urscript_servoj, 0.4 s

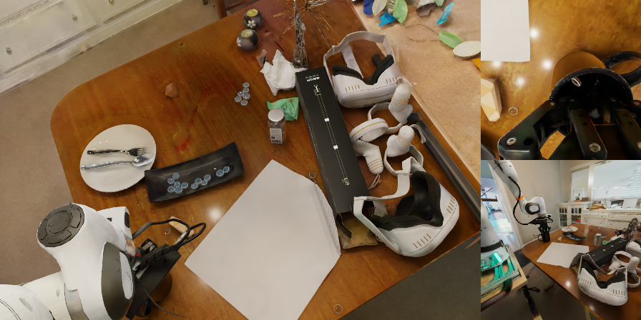R joints -1 1 0 -155 0 158 -36, 414 -3 65, 0 0 -100, -57 82 -1, 25. Camera 128 -244 866, 52 -5 -85, -32 -94 -13
servoj([-0.0158, 0.0205, 0.0068, -2.6988, 0.0039, 2.7652, -0.6227])
rq_move(182)

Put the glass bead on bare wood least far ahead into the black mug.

servoj([-0.0350, -0.1913, -0.0095, -2.7079, 0.0013, 2.5570, -0.6583])
